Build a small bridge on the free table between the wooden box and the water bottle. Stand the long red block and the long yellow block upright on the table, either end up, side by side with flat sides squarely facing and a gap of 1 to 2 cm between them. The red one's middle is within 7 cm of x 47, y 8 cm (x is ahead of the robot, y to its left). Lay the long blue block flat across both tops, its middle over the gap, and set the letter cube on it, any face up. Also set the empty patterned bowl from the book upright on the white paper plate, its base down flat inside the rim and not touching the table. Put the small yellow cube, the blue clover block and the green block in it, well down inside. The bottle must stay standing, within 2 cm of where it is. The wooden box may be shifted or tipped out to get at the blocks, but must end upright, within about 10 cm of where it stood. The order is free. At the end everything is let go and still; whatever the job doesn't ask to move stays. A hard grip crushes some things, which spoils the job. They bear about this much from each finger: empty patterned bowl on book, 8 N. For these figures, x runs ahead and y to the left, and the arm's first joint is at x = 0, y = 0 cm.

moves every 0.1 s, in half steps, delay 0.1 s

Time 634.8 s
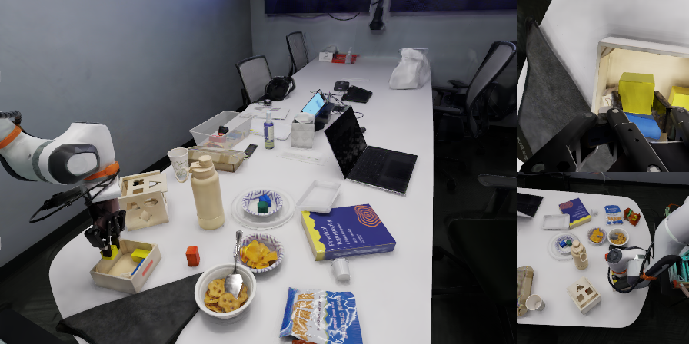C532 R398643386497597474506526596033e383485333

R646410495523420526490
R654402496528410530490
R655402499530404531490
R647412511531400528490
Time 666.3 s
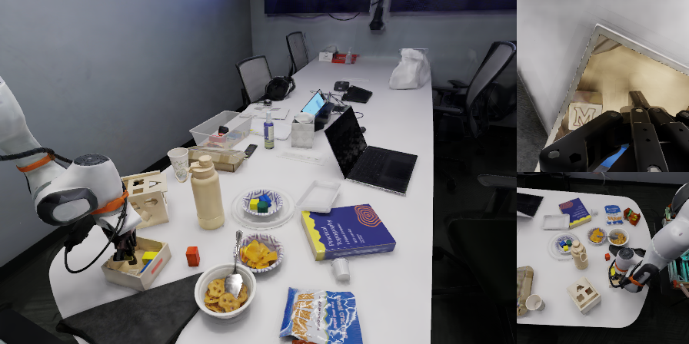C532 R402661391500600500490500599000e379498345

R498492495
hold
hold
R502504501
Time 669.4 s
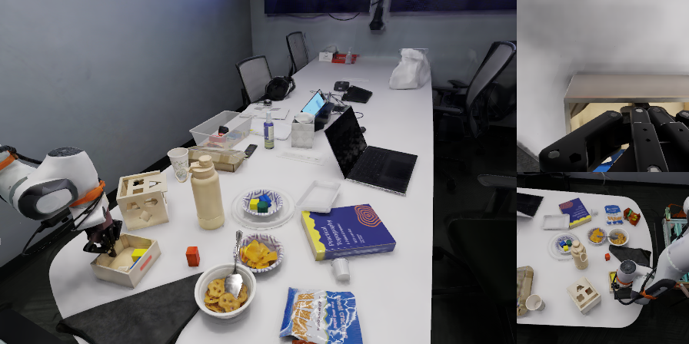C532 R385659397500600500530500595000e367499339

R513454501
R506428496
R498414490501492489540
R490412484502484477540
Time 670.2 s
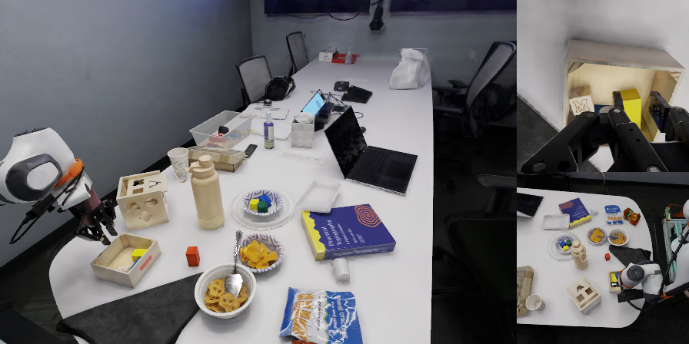C532 R387643397522597502515494599036e357494323

R520502500506472443500
R532518512507478452500
R536530517504488469500
R534532522502494481500
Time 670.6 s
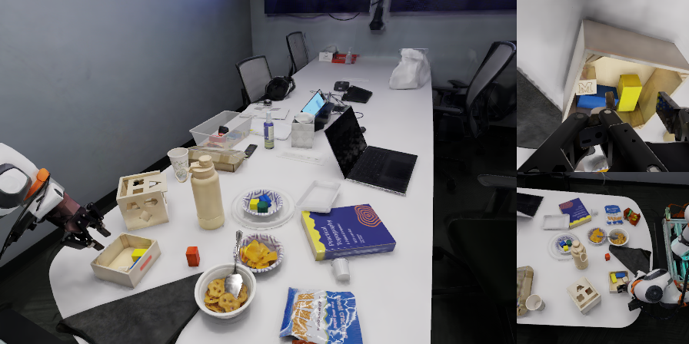C532 R387643394545589509499491600044e341503309

R520522524502496490500
R505516522
R494512517
R491510514
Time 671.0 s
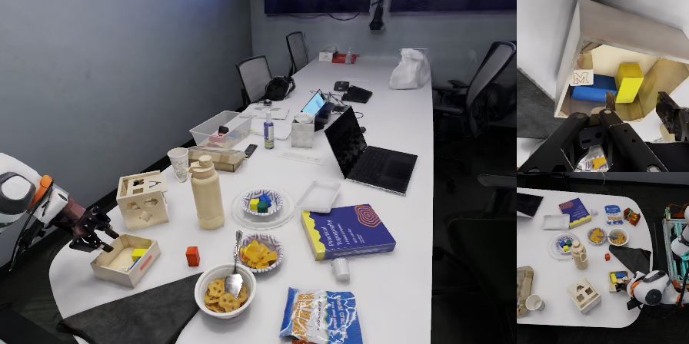C532 R391646395552585510496490599044e337509309

R491510514
R492510512
R495508511
R498506510
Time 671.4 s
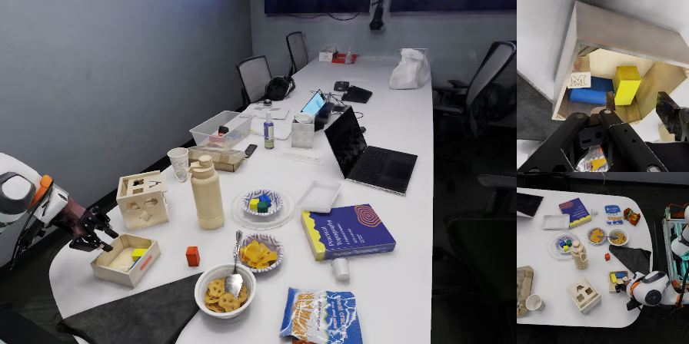C532 R390646396551585511496490599044e337510309

R499504506
hold
hold
hold
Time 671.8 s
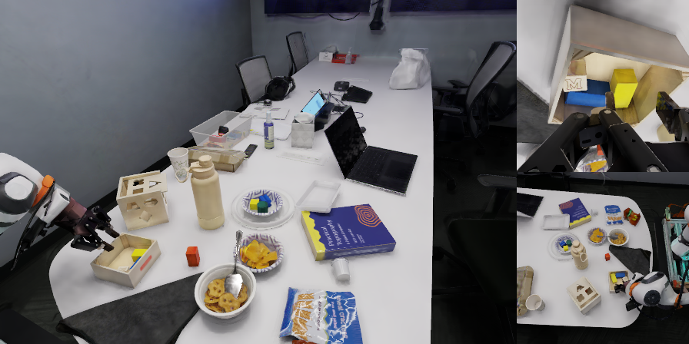C532 R390647397551585511496490599044e337510310

hold
hold
R512512499504502502500
R522526501505502503500
R532544502
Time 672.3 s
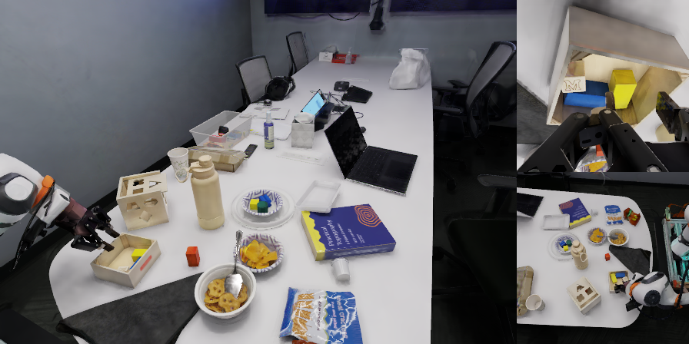C532 R390648398551585512496489599044e337511311

R543556502
R540552503
R532544506
R516528508
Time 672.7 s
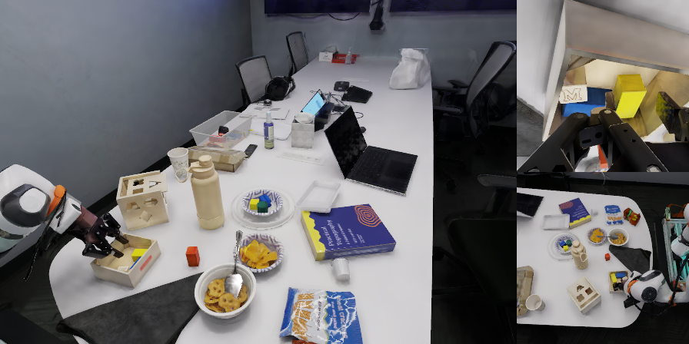C532 R397656397551585513497487599044e338515317

R504514506
R496504505
R494500504
R495500502
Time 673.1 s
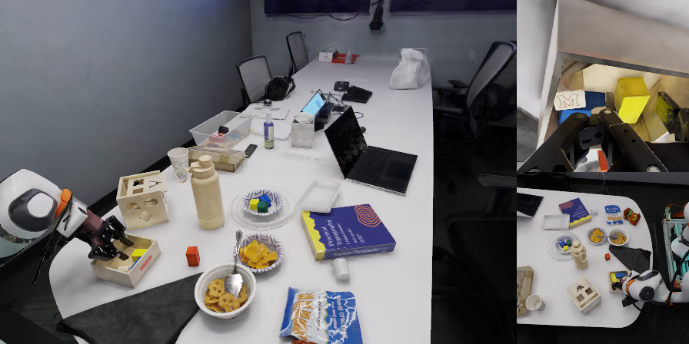C532 R397657398551585513497487599044e338517319

hold
hold
hold
hold
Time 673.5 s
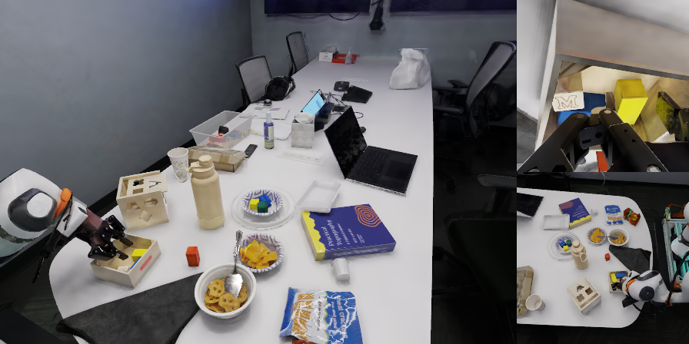C532 R397657398550586513497487599044e338517319

hold
R504506500
R509514500
R514522502
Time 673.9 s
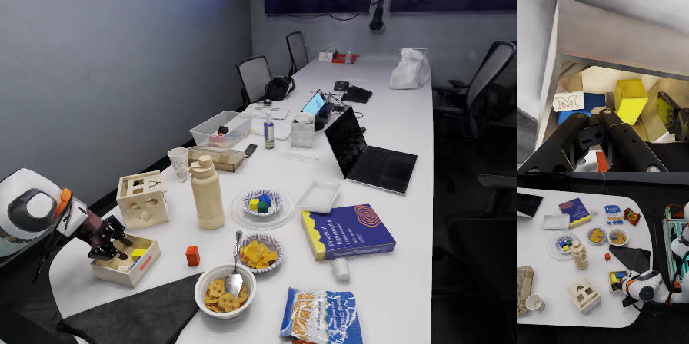C532 R397658398550586513497487599044e338518320

R519528507
R520530509
R520528509
R514520509
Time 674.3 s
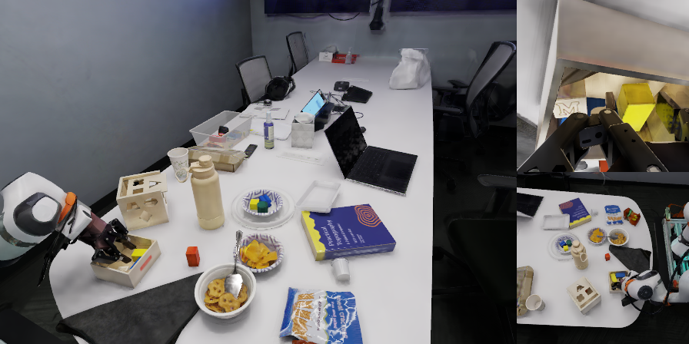C532 R399661398550586512497488599044e338519322

R507512508
R504506506
R499502506
R501502503502500501460
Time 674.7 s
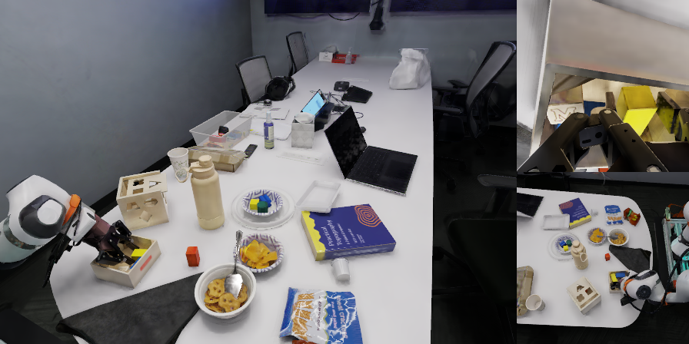C532 R400663399550586512497487599044e339521324

R501502503500500500460
R502502501500500500460
R503500499500500500469
R503500499500500500469
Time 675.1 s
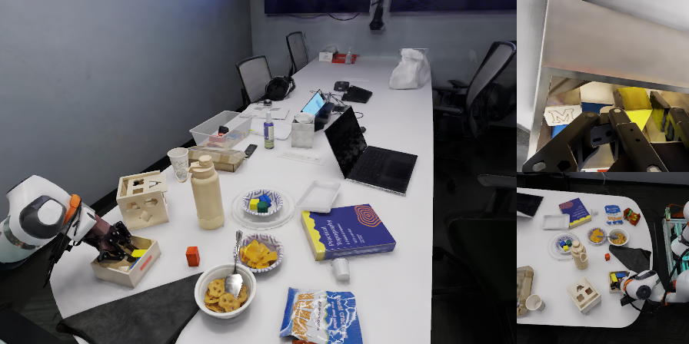C532 R400663399550586513497487599030e339521324

R503500499500500500469
R502488492
R499474484
R494444484
R488414483
R482396481
R478394472
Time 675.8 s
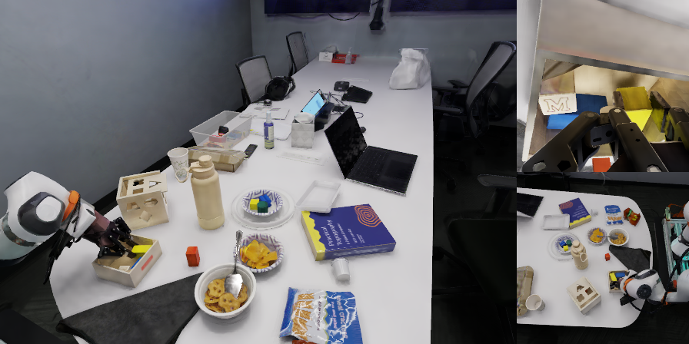C532 R400656401551585516496484599030e338518321

R479412464493504501490
R485430462493504501490
R493454464493502501490
R498470466493502501490
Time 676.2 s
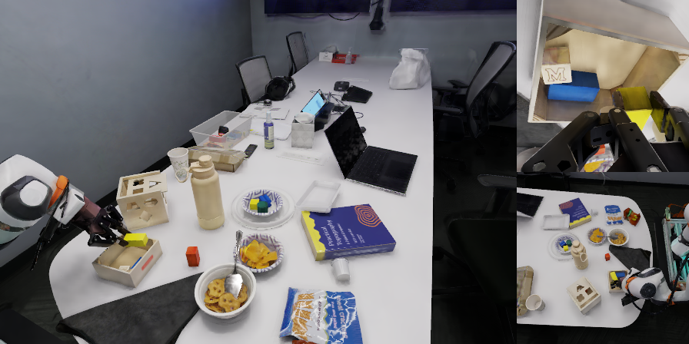C532 R398647401550585516497484599030e338512315

R501480470491502500490
R499482473492502498490
R498482475494502499490
R498482477494502499490
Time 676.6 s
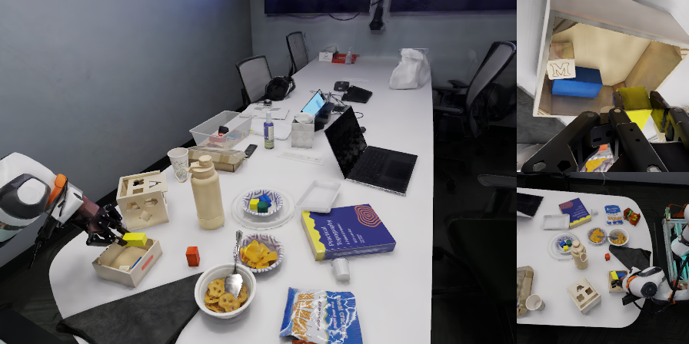C532 R398646400550585515497484599030e339511314

R495484478
R494488484
R494494489
R498498495
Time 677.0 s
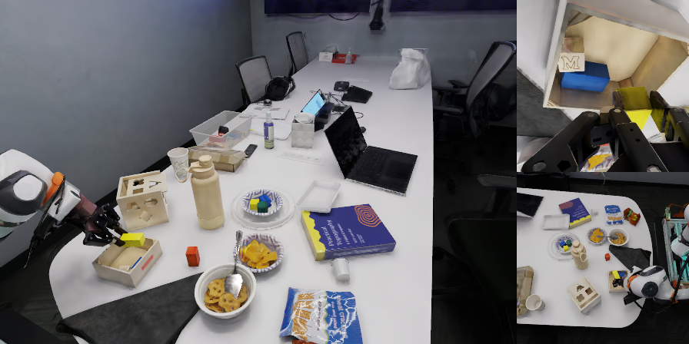C532 R397644397550586512497488599030e339508312

hold
R503502503
R502502505
R502502505
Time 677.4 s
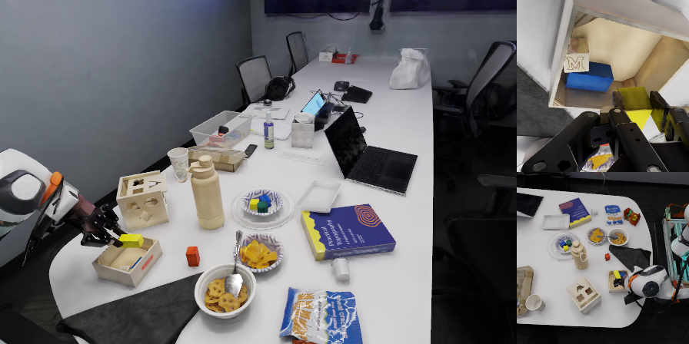C532 R397644396550586512498487599030e340507312

R502502505
R502502505
R502502505
R502502505
R502502505
R506502505495492497490
R509500504486484496490
R518498504473468492490
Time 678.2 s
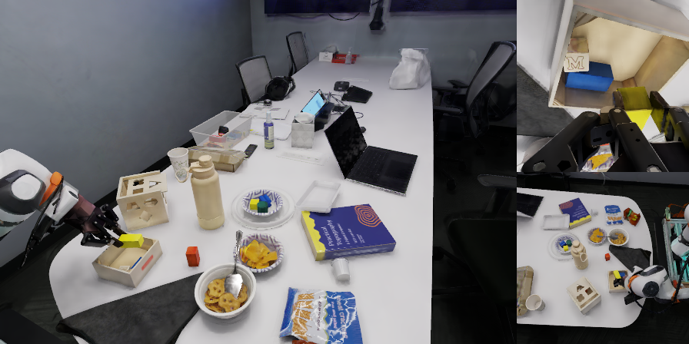C532 R398644396551585512496488599030e340507312

R526498501460454490490
R534496503446440488490
R537494502435428488490
R538492500427422486490
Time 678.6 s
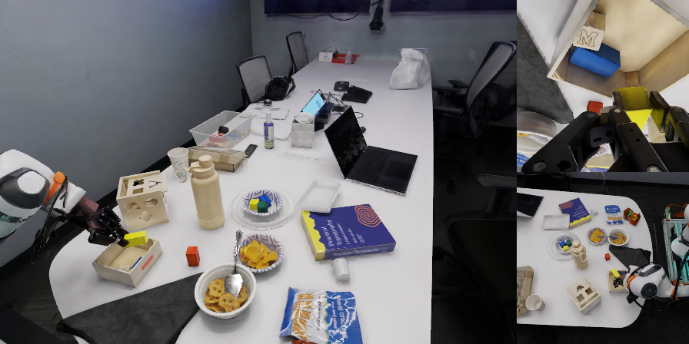C532 R402643396555583509473508596030e341507314

R536490499424420487490
R532488497422420488490
R530488496419420489490
R530490496418420491490
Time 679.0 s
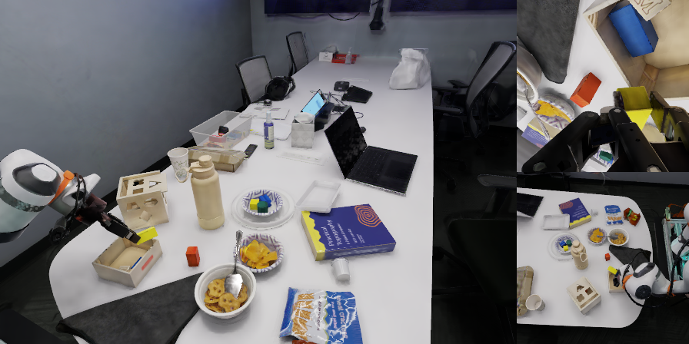C532 R410642396564577502440548563030e344506319

R529492496417420493490
R527494495415422494490
R528494493414424495490
R527494495410428498490
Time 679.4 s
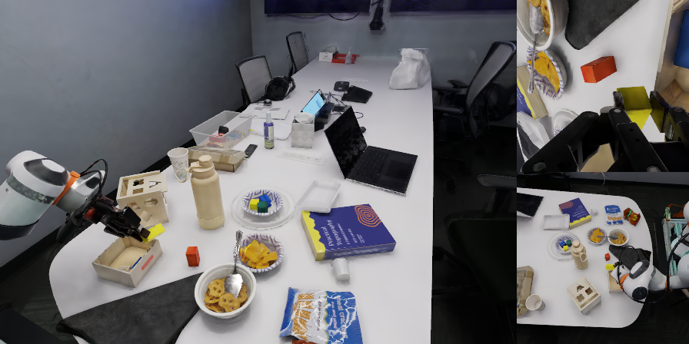C532 R417640395570571498430570511030e348504324

R527494495408430499490
R527494495405432500490
R526492497404434502490
R526492497404436502490
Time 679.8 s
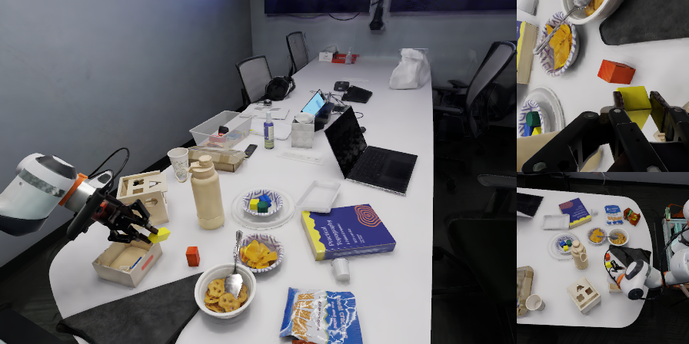C532 R423639394576565493440566455030e353503330

R525490498404438502490
R525490498404438502490
R525490498404438502490
R523498498411444503490
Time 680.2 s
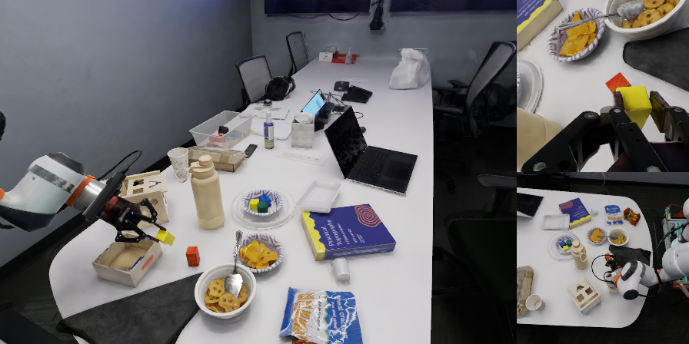C532 R429637394580558489460540417030e358502334

R521506497418448502490
R516534499439462503490
R513560500454474503490
R511568501472484503490
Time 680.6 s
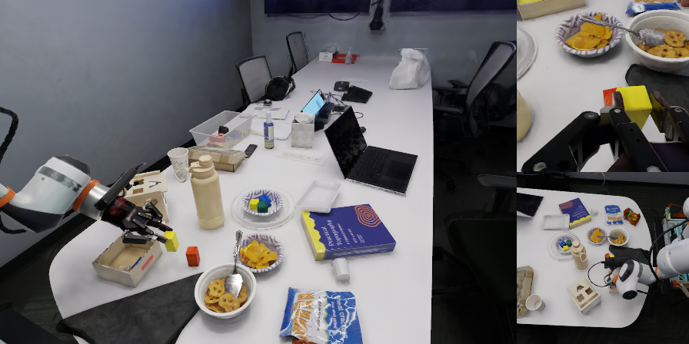C532 R434639393584553488484504401030e361504339

R507566503483490503490
R501552507489494504490
R495538511493496506490
R492526512495498506490
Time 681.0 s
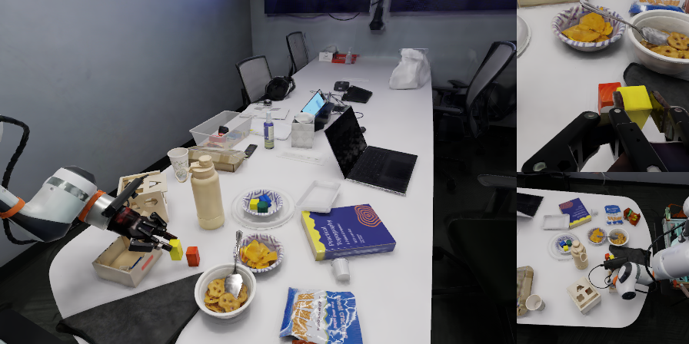C532 R436645392586550488487499401030e361509342

R491520509497498507490
R490518507496498509490
R491518505496498509490
R494516504497500507490
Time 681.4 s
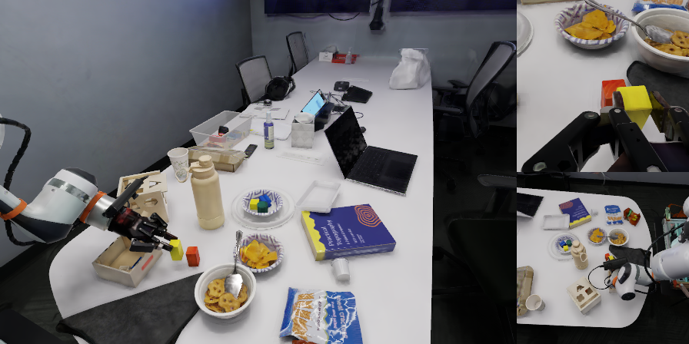C532 R435646393585551489488498401030e361510343

R496512500
R498506499
R496504498
R496502498
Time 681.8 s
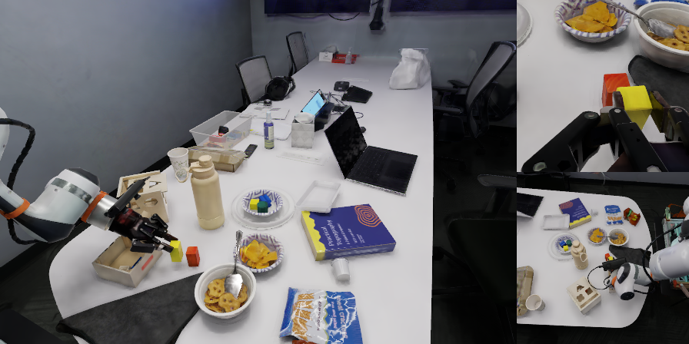C532 R435647393584553488488496401030e362510343

R496500498
hold
hold
hold
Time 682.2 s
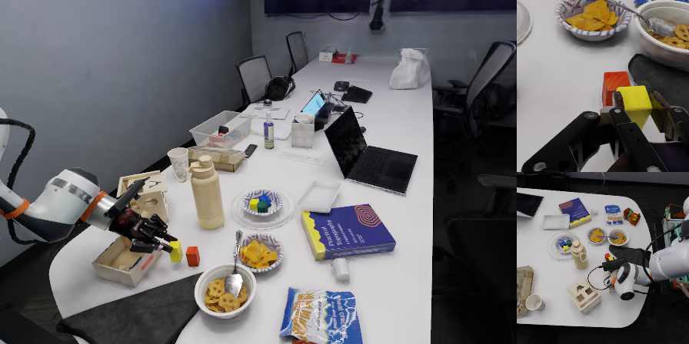C532 R435648393584553488488496401030e362510344

hold
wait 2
R505508504
R508516510
R510524511
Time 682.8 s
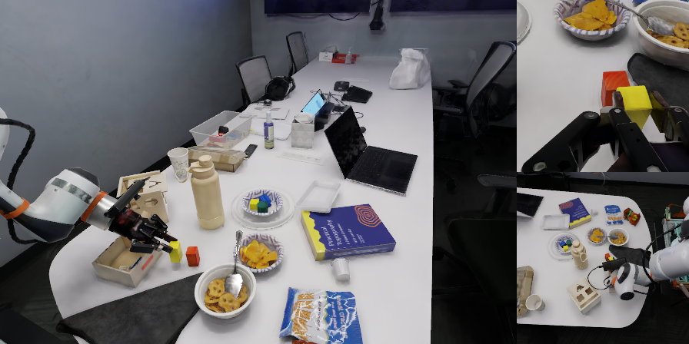C532 R435648393584553488488496401030e362511344

R510532511
R507534508
R506532505
R503524503
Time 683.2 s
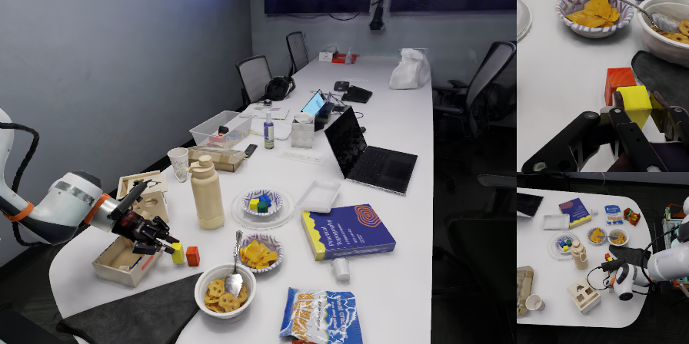C532 R436651394584553488488496401030e361514345

R503516503
R501510503
R501508503
R502506501
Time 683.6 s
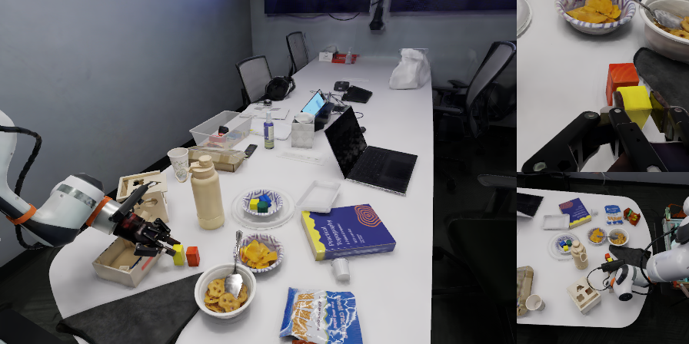C532 R436652395584552488488496401030e361515346

R502504501
R502504501500500500524
R500502500500500500524
R500500500500500500524
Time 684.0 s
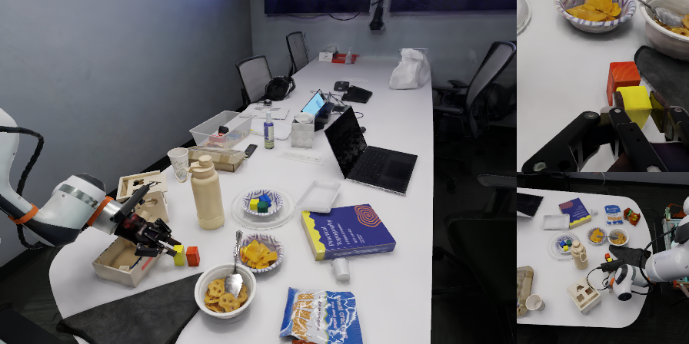C532 R436653395584553487488496401034e362516346

R500500500500500500516
R500500500500500500507
hold
hold
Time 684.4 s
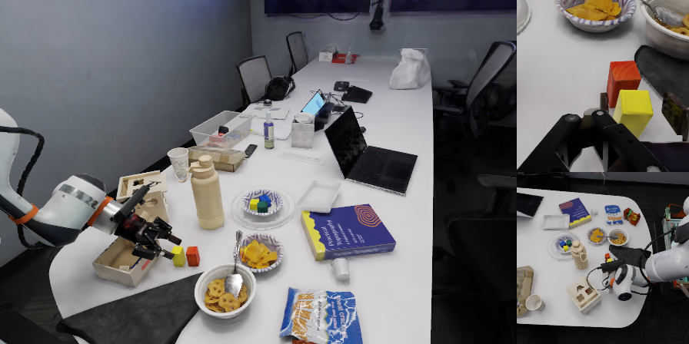C532 R436653395584553487488496401054e362516347

R503502499500498500500
R507504499500496500500
R507504499500496500460
R507502499501496498460
R507498499501496498460
R504496500501496498460
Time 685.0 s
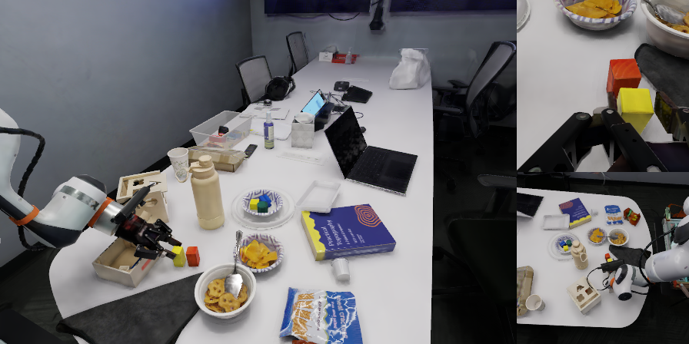C532 R436654394584553488488496401031e362516347

R504496500501496498469
R504496500501496498471
R504492500501494498471
R503488499503492499471
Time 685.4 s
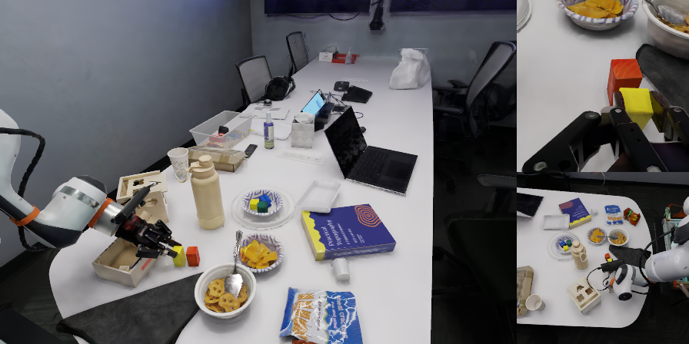C532 R436654395584553488489495401029e362517347

R503488497503488499490
R500488496503484499490
R496490494501484498490
R494494493501486498490
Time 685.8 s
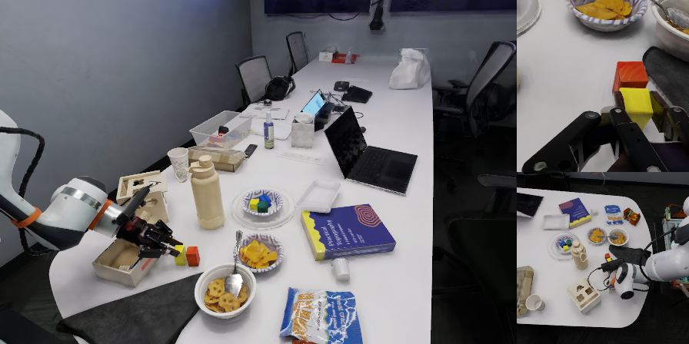C532 R437654396585553495496496400029e361516346

R494494493501492498490
R496494494
R498494495
R500494496
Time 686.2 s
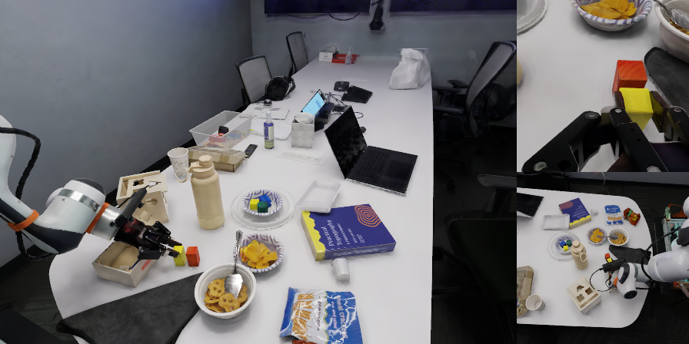C532 R437654395585553497499496400029e360516345

R500494496
R499494497
R499494497501498498525
R500496500500498500525
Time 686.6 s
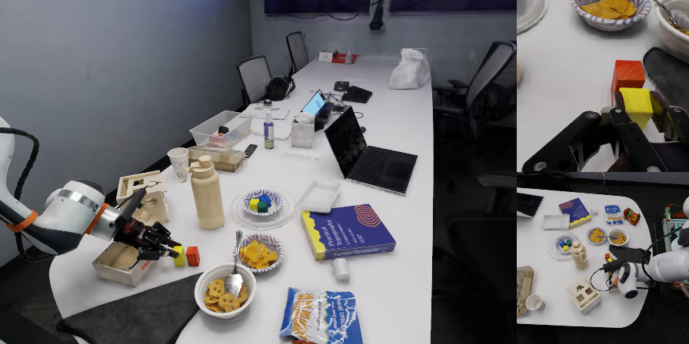C532 R437654394585553498500496400029e359516344

R499496502500500500525
R502498501500500500517
R502500501500500500508
R500500500
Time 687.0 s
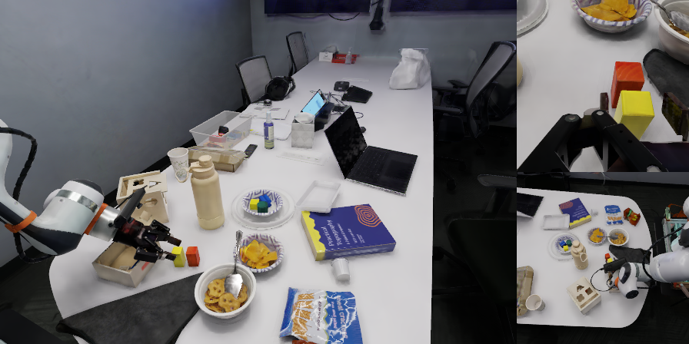C532 R437654395585553498500496400054e358516344

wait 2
R484490501
R471478502
R451452501
R436426499
R433398493505510504500
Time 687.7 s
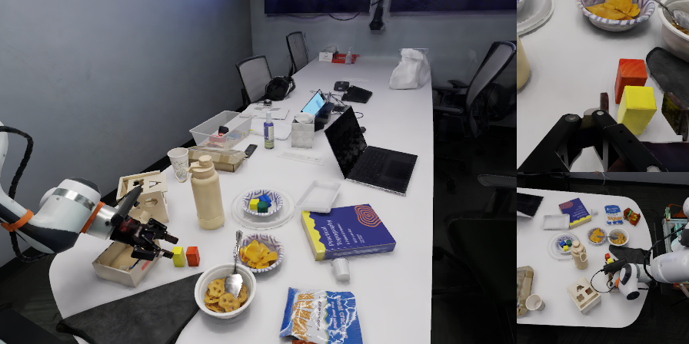C532 R432651397585553500502498400054e358512341

R436378486511520510500
R448406480527538523460
R461438475541554535460
R469470472553568542460
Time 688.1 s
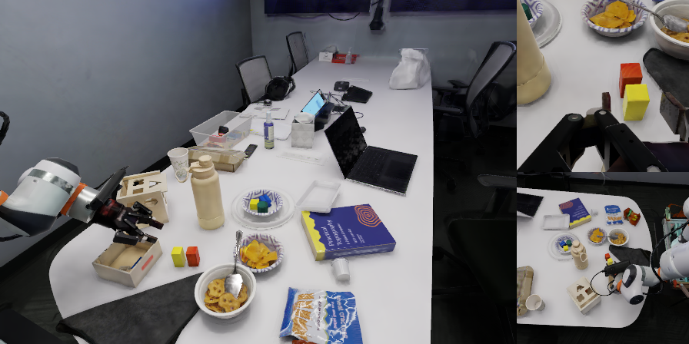C532 R423638398581559498490511401041e362500336

R471492473560574547460
R468504479562580551469
R466508482562584553479
R465506486558588551489
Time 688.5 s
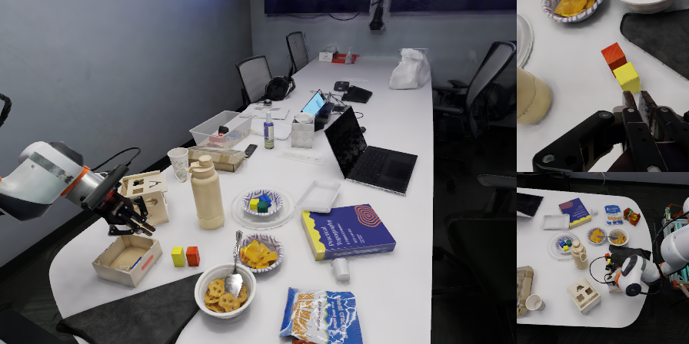C532 R420638396566575494457532416006e369492333

R464502488553590551500
R460500490547594550500
R456500491543596551500
R455500492536598552500
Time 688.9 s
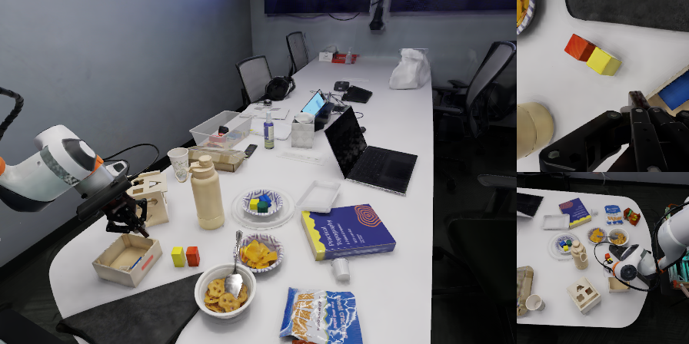C532 R415639396540591493415535461000e379486333

R457500493531598552500
R462498496528590548500
R465494499526584545500
R470506497520570538500
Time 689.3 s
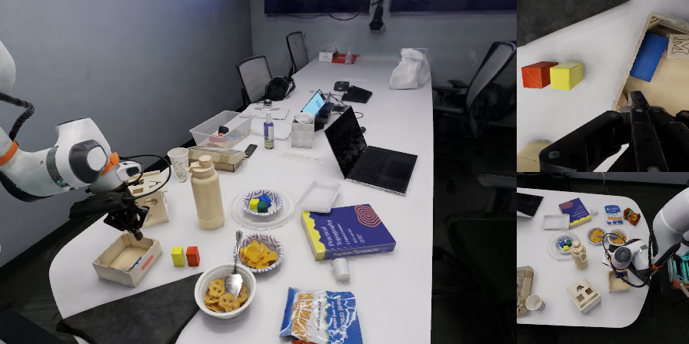C532 R410641395515599495402515510000e389483334

R472518498516556532500
R481528498510536520500
R487534499505518513500
R493528501501506507500
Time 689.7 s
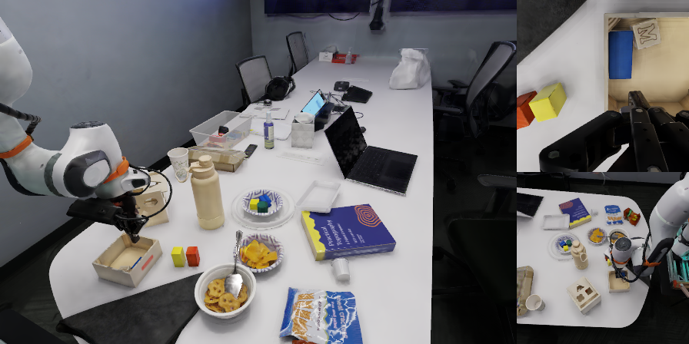C532 R408644395502600500406502535000e396483335

R495522502
R497514507
R496508509
R498506510
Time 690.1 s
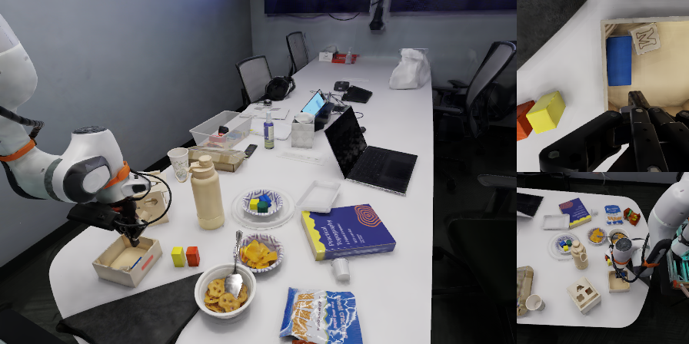C532 R407645394502600499407502536000e397484337

R498506510
R498506510
R500506509
R499506506
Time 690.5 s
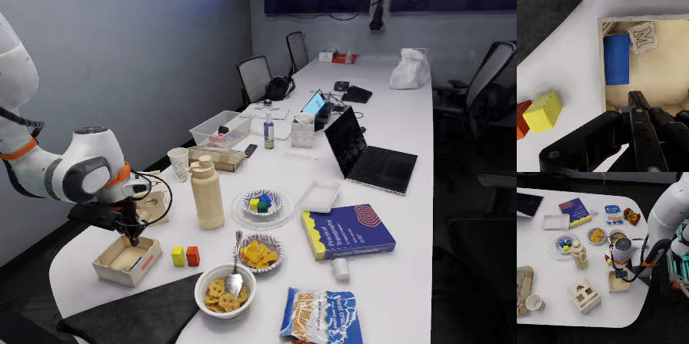C532 R407646395500600500407500536000e397484337

R499504502
hold
hold
hold
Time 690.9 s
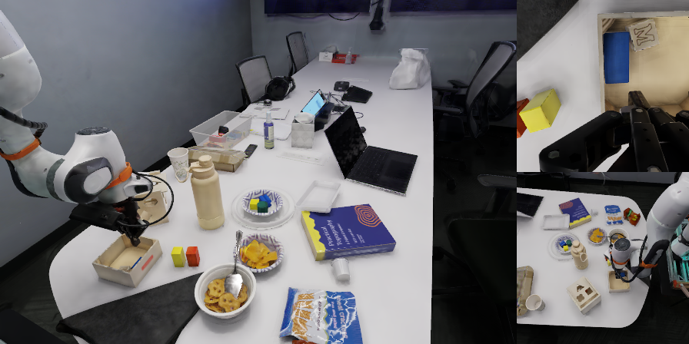C532 R407646395500600500406500535000e397485338

hold
R502510510500496500500
R504522520500492500500
R507544523500492500500
R507564523500492500500
